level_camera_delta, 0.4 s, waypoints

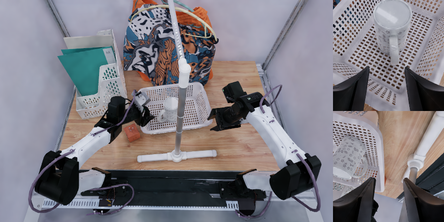R 193 771 401, -17 96 22, 17 24 -95, 40. L -83 806 479, 74 36 57, 60 1 -80, 50. Camera 956, 0 86 52, 100 1 0

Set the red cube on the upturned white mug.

R500501500500500500501 L429500460485516517533
